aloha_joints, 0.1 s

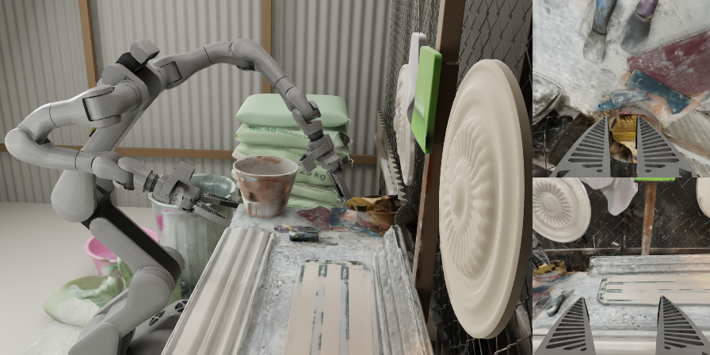R joints -128 3 8 -164 6 -17 5, 343 -258 217, 94 -1 -35, -1 -100 -1, 118. L joints -62 19 143 -80 -2 -3 -36, 693 133 137, 45 1 -89, -37 91 -18, 45. Camera 608 -1699 865, -10 93 -34, 99 11 0
[-1.088, 0.328, 2.488, -1.403, -0.029, -0.058, -0.635, 0.37, -2.234, 0.060, 0.134, -2.862, 0.099, -0.289, 0.085, 0.99]

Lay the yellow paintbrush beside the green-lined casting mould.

[-1.086, 0.346, 2.499, -1.413, -0.018, -0.014, -0.612, 0.39, -2.234, 0.060, 0.134, -2.862, 0.099, -0.289, 0.085, 0.99]
